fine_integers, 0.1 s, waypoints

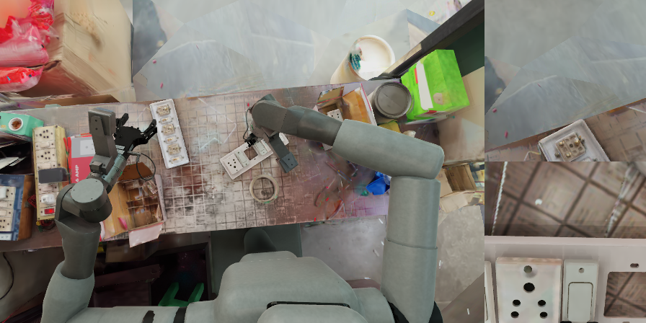R 421 6 32, -4 6 -100, -50 86 8, 10. L 467 330 195, 78 -23 -58, -28 -96 0, 70. Camera 266 72 927, 10 -2 -100, -7 -100 1
42087,602,3182,8160,-30069,-1126,995,46699,32960,19541,26548,-3842,13708,7020

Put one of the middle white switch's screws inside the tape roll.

42023,536,2875,8082,-30045,-1121,31,46699,32960,19541,26548,-3842,13708,7020
